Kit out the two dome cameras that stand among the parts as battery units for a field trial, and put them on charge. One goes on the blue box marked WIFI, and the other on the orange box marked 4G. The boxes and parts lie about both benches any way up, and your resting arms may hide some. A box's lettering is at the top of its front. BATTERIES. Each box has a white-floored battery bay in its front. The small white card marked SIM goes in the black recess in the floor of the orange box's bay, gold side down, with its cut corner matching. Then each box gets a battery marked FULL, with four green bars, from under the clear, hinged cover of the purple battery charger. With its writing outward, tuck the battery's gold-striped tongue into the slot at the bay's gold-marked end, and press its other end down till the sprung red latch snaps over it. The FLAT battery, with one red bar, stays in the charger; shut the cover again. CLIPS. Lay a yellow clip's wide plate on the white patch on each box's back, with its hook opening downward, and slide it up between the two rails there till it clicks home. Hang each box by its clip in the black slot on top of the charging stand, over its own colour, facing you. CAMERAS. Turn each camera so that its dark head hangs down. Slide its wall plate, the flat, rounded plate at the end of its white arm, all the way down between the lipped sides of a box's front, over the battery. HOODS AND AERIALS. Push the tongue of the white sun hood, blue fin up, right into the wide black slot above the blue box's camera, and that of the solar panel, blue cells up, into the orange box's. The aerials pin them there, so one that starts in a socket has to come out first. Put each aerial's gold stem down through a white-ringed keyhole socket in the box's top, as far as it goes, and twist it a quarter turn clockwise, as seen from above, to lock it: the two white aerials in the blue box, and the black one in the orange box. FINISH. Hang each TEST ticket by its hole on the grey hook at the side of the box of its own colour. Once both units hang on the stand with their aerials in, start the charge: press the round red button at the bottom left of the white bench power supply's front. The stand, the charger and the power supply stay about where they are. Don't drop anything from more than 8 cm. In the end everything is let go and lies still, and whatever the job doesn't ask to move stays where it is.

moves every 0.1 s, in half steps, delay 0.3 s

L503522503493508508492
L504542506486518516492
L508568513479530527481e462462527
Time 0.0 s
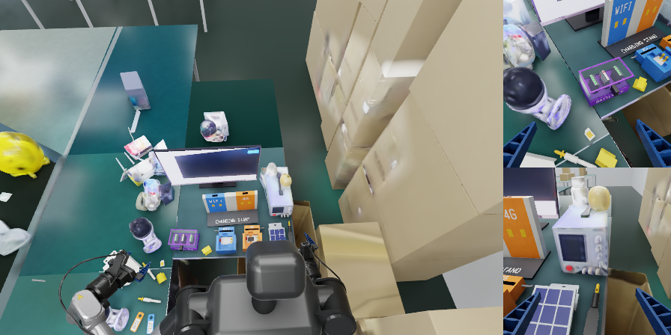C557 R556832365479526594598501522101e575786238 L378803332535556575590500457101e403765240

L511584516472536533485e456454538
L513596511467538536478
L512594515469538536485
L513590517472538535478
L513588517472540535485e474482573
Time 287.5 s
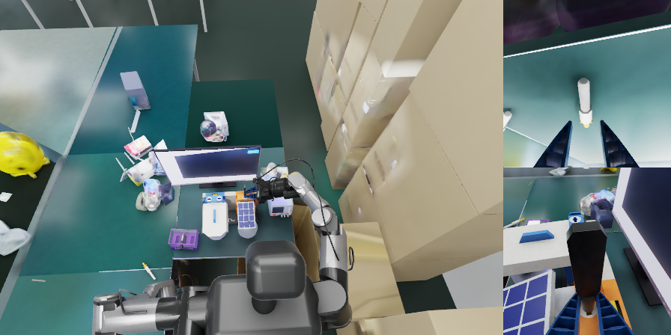C557 R493804409413549508507497600015e572743344 L379857296451587507486500401028e386743270

R500500500499532502490
R503500499499536502490
R503500497499536502490
R503500497500538500490
R503502499499538502490
R503502499499536502490
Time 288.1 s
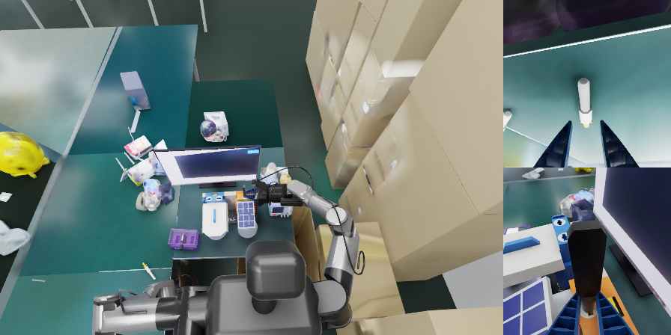C557 R493804409416548526528497596015e584739343 L379857296451587507486500401028e386743270

R503502499499536502490
R503502499499538502490
R503502499497538501490
R503502499497536501490
R502502501499536502490
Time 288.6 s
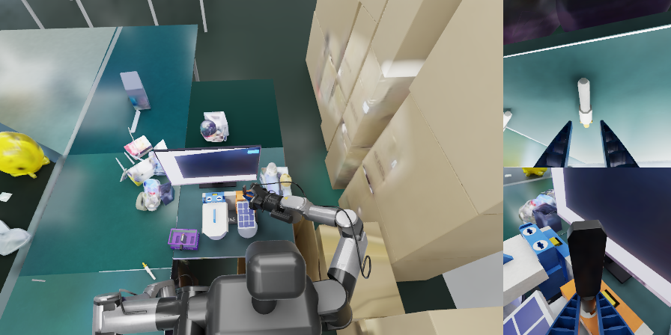C557 R493804409430547553558496581015e590739340 L379857296451587507486500401028e386743270

R500502500499538502490
R500502500499538502490
R500502500499538502490
R500502500499538502490
R500502500499538502490
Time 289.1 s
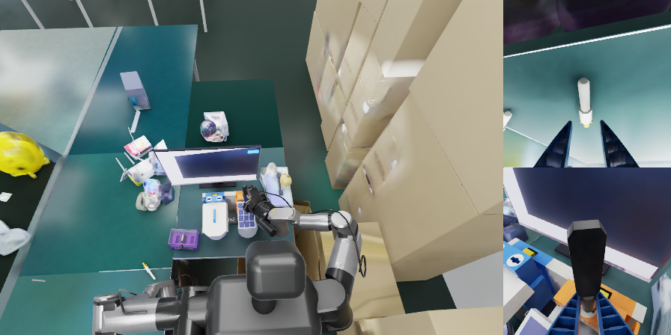C557 R493804410451547573582497557015e585744341 L379857296451587507486500401028e386743270

R502502501499538502490
R502502501499538502490
R502502501500538500490
R502502501500538500490
R501502503499538502490
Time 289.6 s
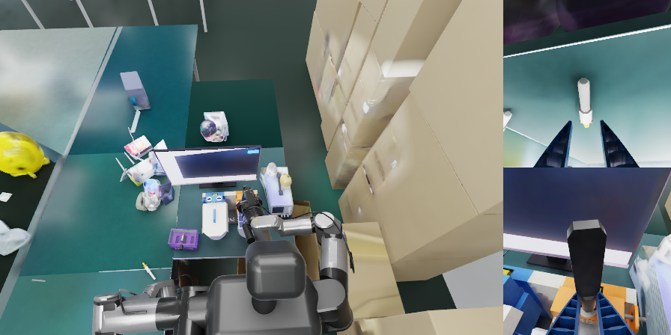C557 R494804410477546586597499526015e571751343 L379857296451587507486500401028e386743270

R501502503497538501490
R502502501497538501490
R502500501500524500490
R502500501500508500490
R500500500500500500490
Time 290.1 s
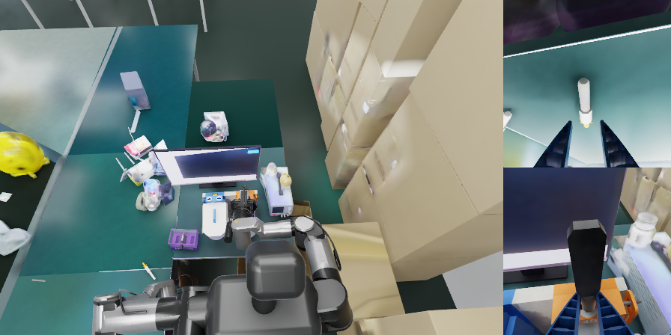C557 R494804410506547588600499493015e553755341 L379857296451587507486500401028e386743270

hold
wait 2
R500500500500500500518
R500500500500500500518
R500500500500500500515
hold
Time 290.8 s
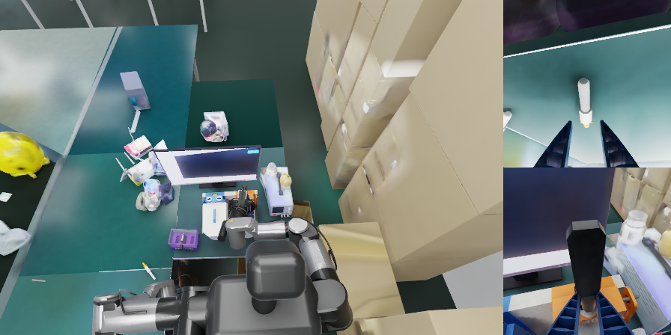C557 R494804410512547588599499487016e547756340 L379857296451587507486500401028e386743270

hold
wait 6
L491514501
L482526504
L482528503
L487524500
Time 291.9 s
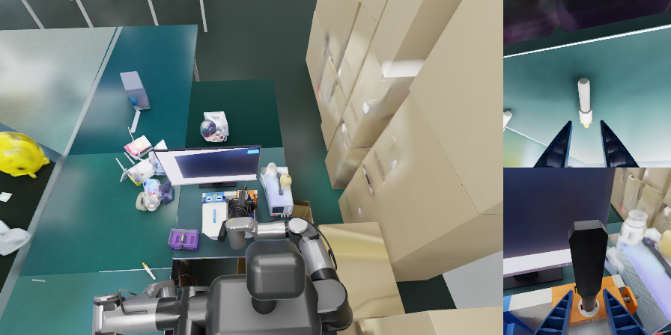C557 R494804410512547588599499487032e547756340 L378858297451587507486500401028e386744270

L492518499
L494514500
L496510501
L498508499
L500504500499500502472
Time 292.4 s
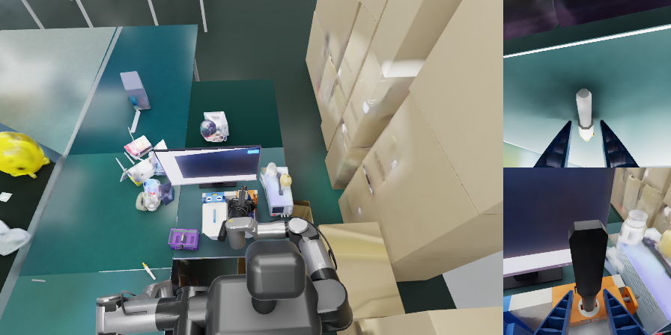C557 R494804410512547588599499487032e547756340 L375863297450587507486500401028e387747270

L503502499499500502472
L500502500500500500485
L501502498500500500487
L501502498500500500487
L501502498500500500487
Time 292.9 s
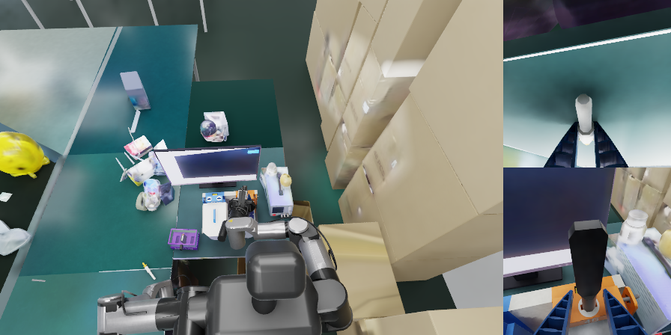C557 R494804410512547588599499487032e548756340 L374864297450586507487500401014e387747270

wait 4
R497486476 L503472499
R493474451 L503442499
R502444444502494501496 L505414523506494496490
R519420449502490501500 L515400545509488490490
R557420474506480502485 L527402578516484484490
R585432492509472503487 L534410595521482482490
R601500500510474501485 L538412603523480480490
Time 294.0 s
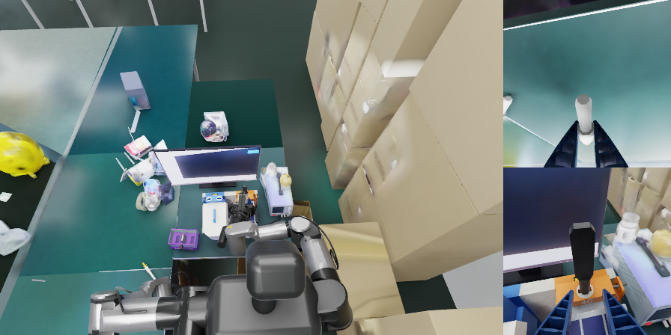C557 R495796401511546588599499489030e552754341 L376852299452588506490502401014e386737272

R592564497506474500491 L539414599522478478490
R578612492501480498493 L542416602524478478490
R568620493503486499500 L542416602524478478490
R555630493501486498496e559560448 L548420602525476477490
R552632494501488496500e547562446 L548420604526474477490
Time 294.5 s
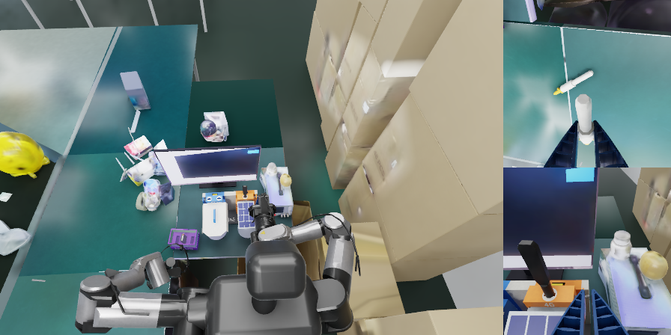C557 R514794399489539591599501512006e582750340 L386830322467594514512519402014e387715277

R551634493501492498500 L553424602527474475490
R545634492499492497500 L555426602527474475490
R537634491499492497500 L561432602528472473490
R532632492501492498500 L566436602528472471490
R530632491501492498500e478572451 L571442599531470470490
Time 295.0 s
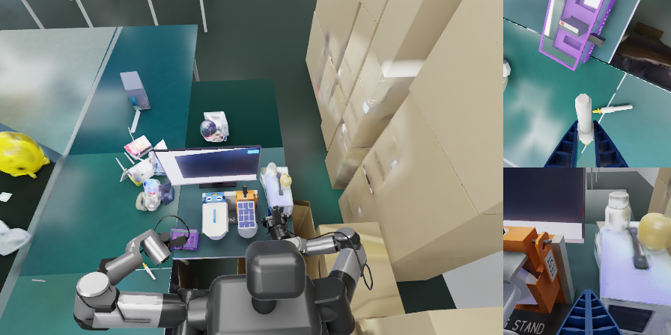C557 R526824399478535591597501523000e595763329 L399811346484594529540533415014e390708279

R530632493501492498500e464576448 L575444598532468468490
R524602491 L582452596532470468490
R515566492499498497500 L586458598532468466490e496608545
R501530496 L594468592533468464490e505624554
R499512496 L597476589535466463490
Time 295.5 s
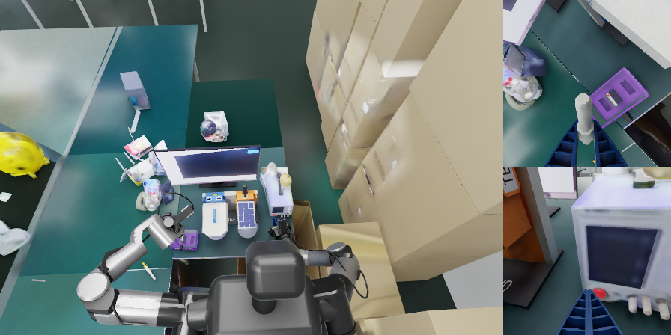C557 R533854399472534590595501530000e591777320 L416796372497586550572537441014e388718284

R495502496 L605488583535464463490
R495502496 L609500578533464463490
R495502496 L616514570533466463490
R495502496 L613522565533466463490
R495502496 L587524541521476473490
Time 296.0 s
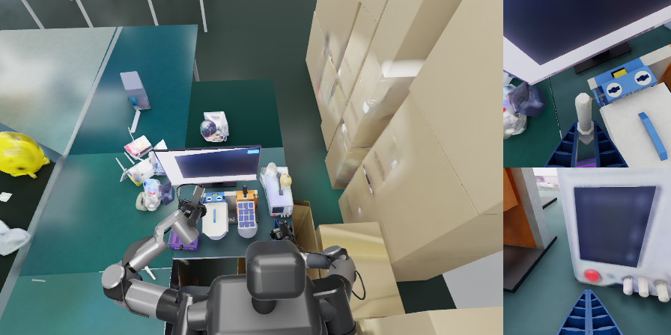C557 R535860399471534589595500530000e587780318 L439790395500566575595523480014e393747298

R497502497 L558520523514486484490
L523508512507492492490
L508508501
hold
hold
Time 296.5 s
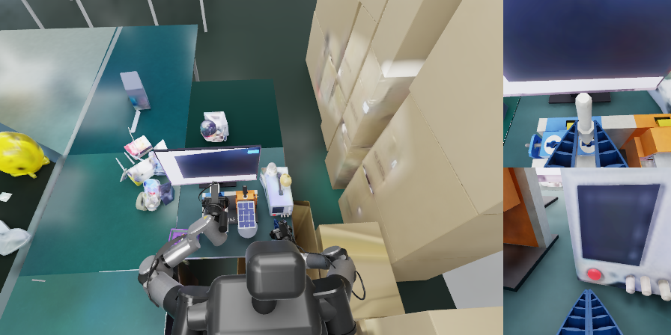C557 R535860398471535589595500531000e587781318 L460793408495548587600500505014e411771309

hold
L496504499
L496506501
L496506501
L496506501
L495508503501498503490
L495506503
L500508500
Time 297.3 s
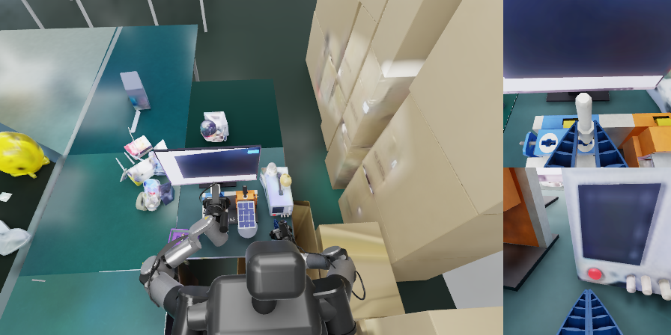C557 R534860398471535589595500531000e587781318 L460795408495549587600499506014e412772309

L498508499
L500508500
L500508500
L502508501
L503508499
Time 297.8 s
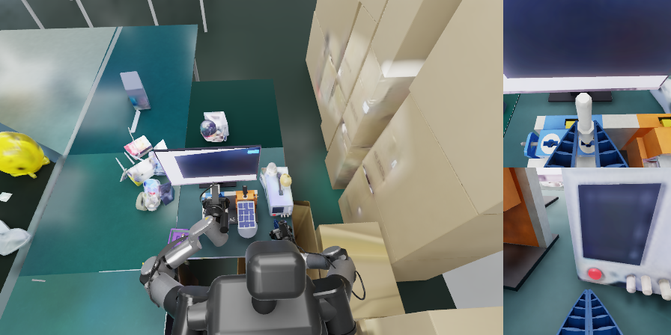C557 R534860398471535589595500531000e587781318 L459797408494548587600501507015e412773308

L501510498
L498512499
L498510499
L498514499
L498514499
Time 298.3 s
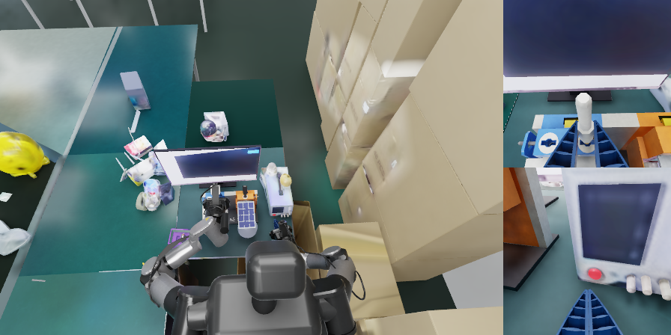C557 R534860398471535589595500531000e587781318 L459798408494548588600500506015e413773308

L498510499
L498508499
L498510499
L498510499
L498510499
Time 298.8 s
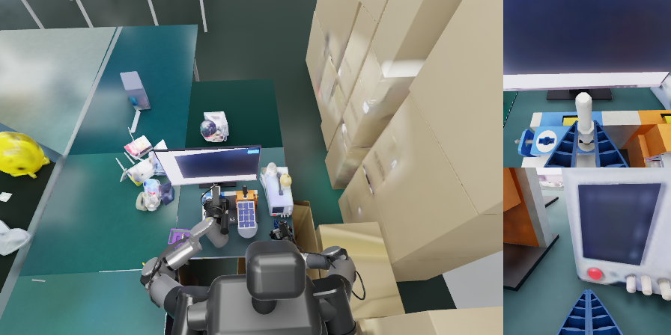C557 R534860398471535589595500531000e587781318 L459800408494548587600500506014e413774307

L498510499
L498508499
L498510499
L500512500
L498510499
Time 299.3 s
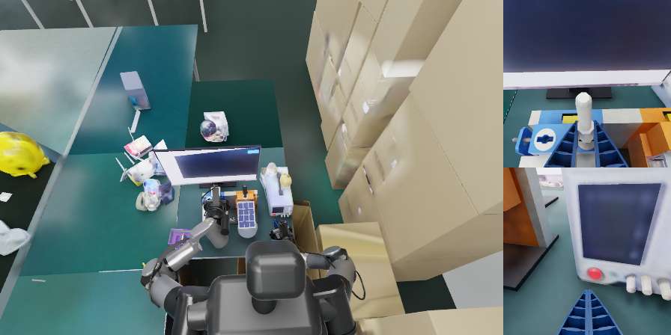C557 R534860398471535589595500531000e587781318 L459802408494548587600500506014e413775306

L498508499
L500508500
L500510500
L498510499
L498510499
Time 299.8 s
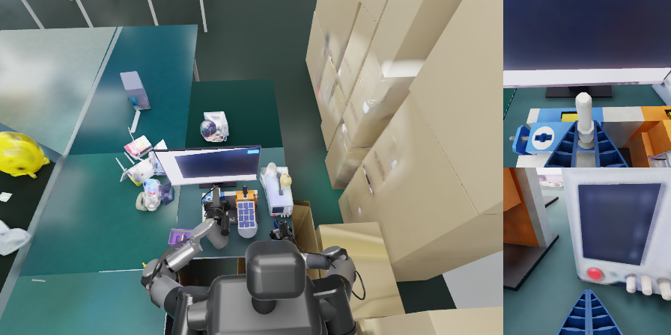C557 R534860398471535589595500531000e587781318 L459804408494548587600500506014e413775306

L498512499
L498514499
L500500500500500500490
hold
hold
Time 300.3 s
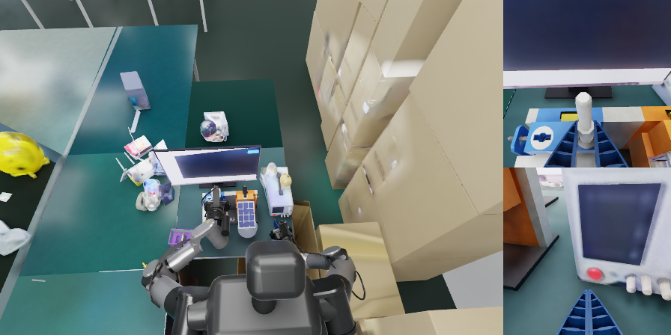C557 R534860398471535589595500531000e587781318 L460804409494547588600500506015e413775305

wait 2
L500502500500516500490
L502502501500530500490
L500502500499534502490
L498504499499534502490
L498504499500536500490
L498504499500536500490
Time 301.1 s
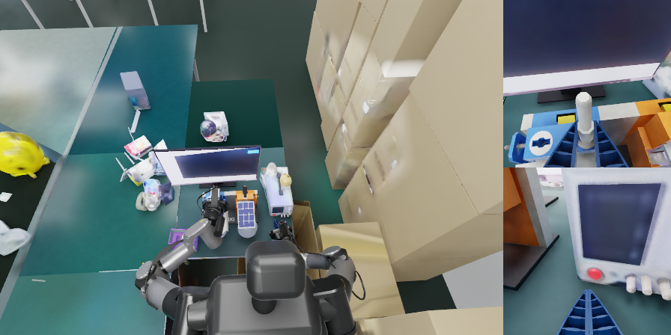C557 R534860398471535589595500531000e587781318 L460804409507547588600501492015e408771303

L498504499499534502490
L499504497499534502490
L499504497499534502490
L498504499499534502490
L507506498499532502490
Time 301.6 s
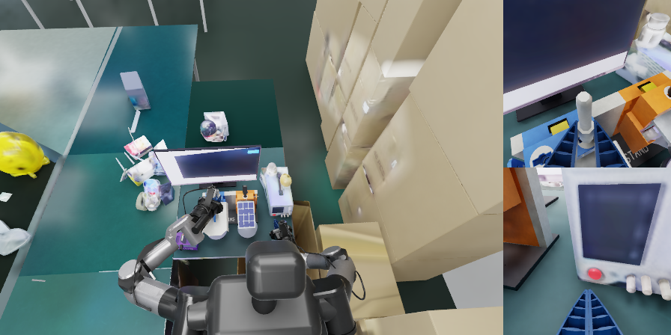C557 R534860398471535589595500531000e587781318 L460804409534547581592501460015e398756302

L498504499499520504490
L501504498501520504490
L499504497501518503490
L498504499499510504490
L498504499
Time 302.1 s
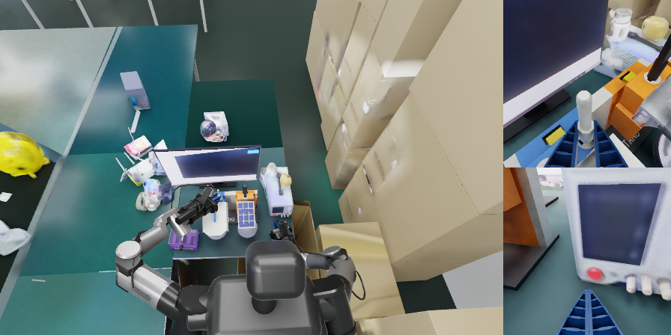C557 R534860398471535589595500531000e587781318 L461804409554547570579501439014e397735311

hold
L498504499
L498504499
Le497508497
Le497508497
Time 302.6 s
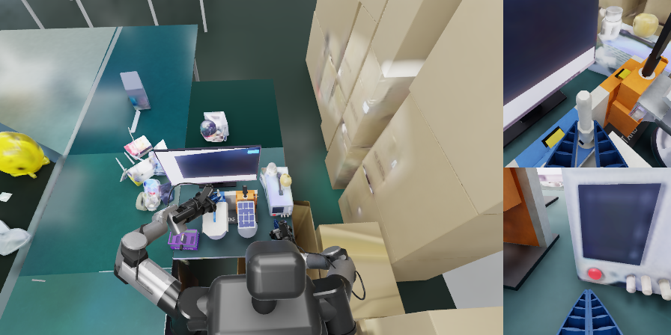C557 R534860398471535589595500531000e587781318 L461804409557548566575502434014e400728315

hold
hold
hold
L498504499500500500515
L498504499500500500515
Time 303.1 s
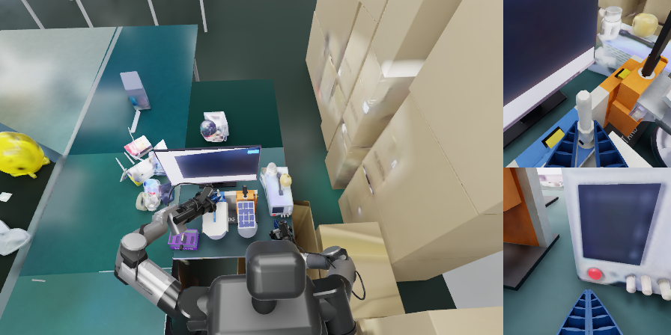C557 R534860398471535589595500531000e587781318 L461804409558548566575502434014e400729315

L500502500500500500512
L504498499
hold
hold
hold
L500500500500486500500
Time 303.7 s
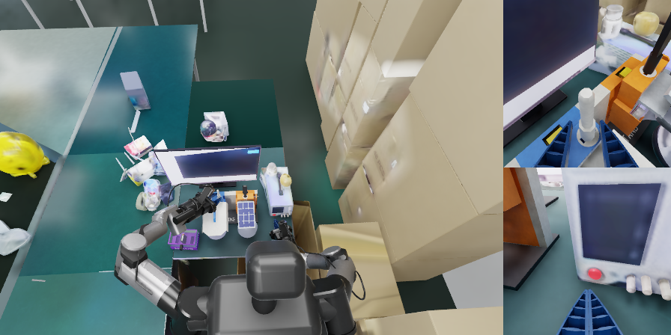C557 R534860398471535589595500531000e587781318 L460805409557548566575502434028e399730314

L504500499500478500500
L501498496499482496500
L508502496497480495500
L494500500499474497500
L494494500502460494500
L489500501501448498500
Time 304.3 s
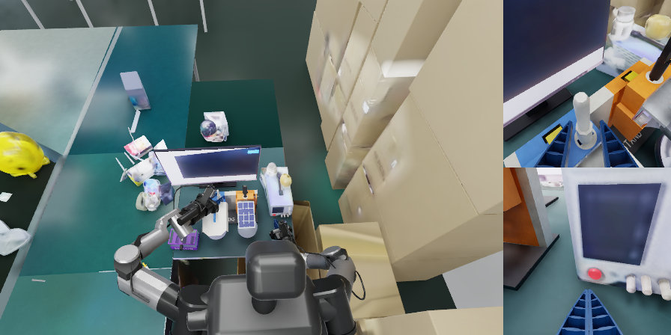C557 R534860398471535589595500531000e587781318 L461805409548548573582503443028e396742307

L503498497502446494500
L501496498501446496500
L503498497499446496500e579574522
L507496498501462496500
L511496499501478498500
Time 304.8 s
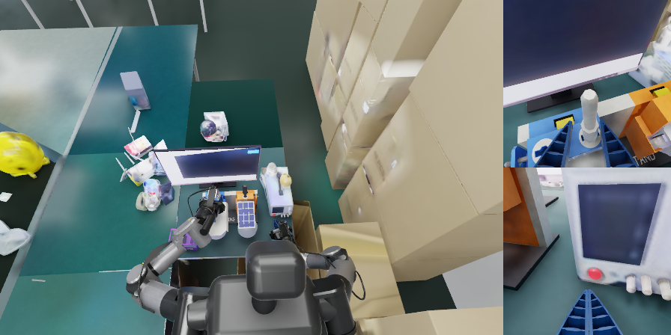C557 R534860398471535589595500531000e587781318 L459805409515548587598502481028e404769300

L504500501500490500472
L504500501500498500472
L500502500500500500486
L500502500500500500487
L498502499500500500487
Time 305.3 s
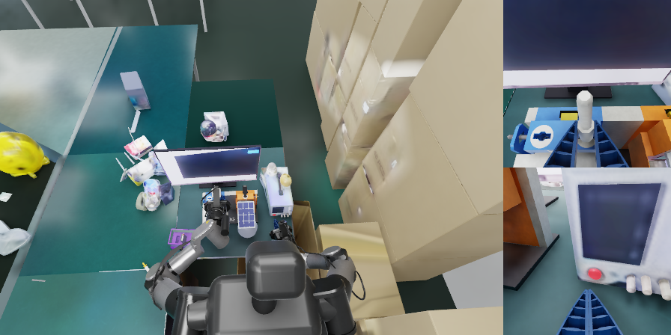C557 R534860398471535589595500531000e587781318 L460804409494547588600500506015e415779303

L498502499500500500487
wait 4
L500502500499516502490
L500502500499530502490
L498502499500536500490
L498502499500536500490
L498502499499536502490
L499502497499536502490
L499502497499536502490
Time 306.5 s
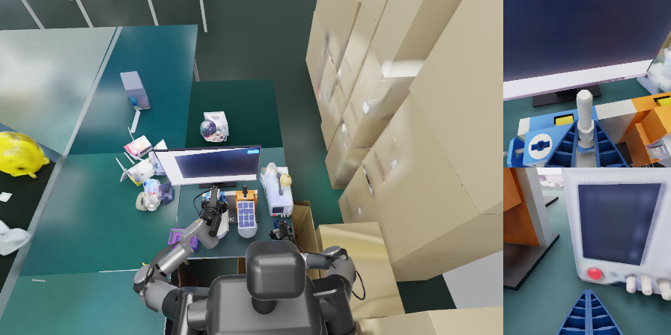C557 R534860398471535589595500531000e587781318 L460804409513547587599501485014e406771301

L498502499499536502490
L500502500497534501490
L503504499497534501490
L498502499499520502490
L512508496499516502490
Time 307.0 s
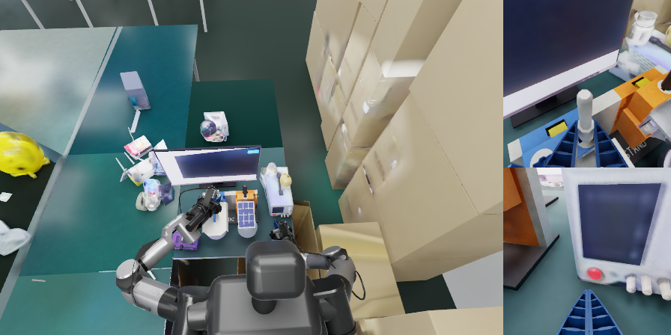C557 R534860398471535589595500531000e587781318 L460804409541547578588501453014e397754302

L500502500499516502490
L496502499499526504490
L495502496501536504490
L497502497500542506490e546466551
L498502499499540508490
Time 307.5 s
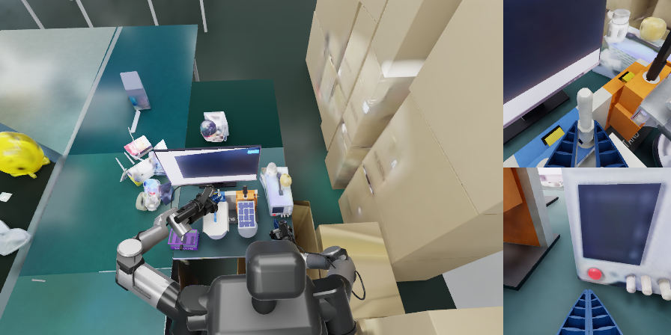C557 R534860398471535589595500531000e587781318 L461804409555547569578500438014e398733312

L500500500500500500490
L500500500500500500490
L499498496498508499490
L500500500501506503490
L503500499500500500519
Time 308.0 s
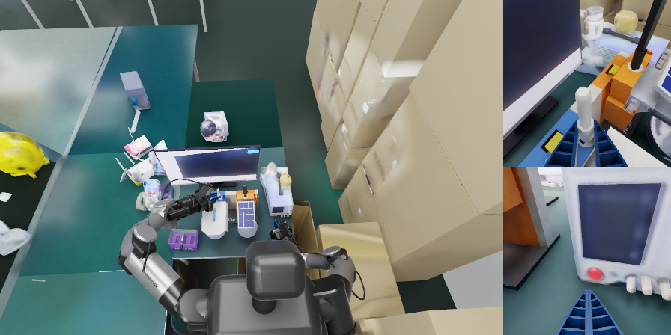C557 R534860398471535589595500531000e587781318 L460804409568548556564501423014e406726321

L503500499500500500519
L502500501500500500515
hold
hold
hold
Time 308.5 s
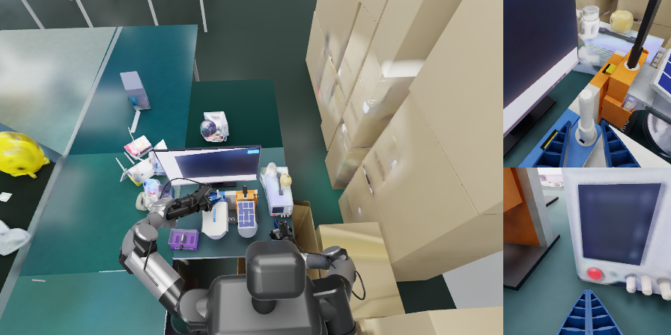C557 R534860398471535589595500531000e587781318 L460804408569548554561501421031e406726321

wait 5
L480486485
L460472468
L439458455504500508500
L436450445508502513500
L423488434517504531500e444476408
L415534426523504545500e447494405
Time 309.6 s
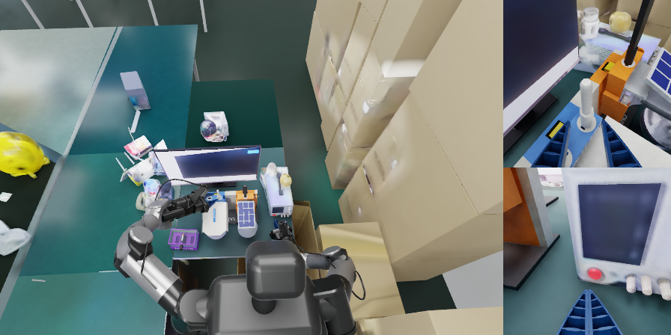C557 R534860398471535589595500531000e587781318 L455800404569548554561502421032e402723316

L413556419521506551500
L416558417519510552500
L415558419514512553500
L415562419512512554500
L415562419507516557500
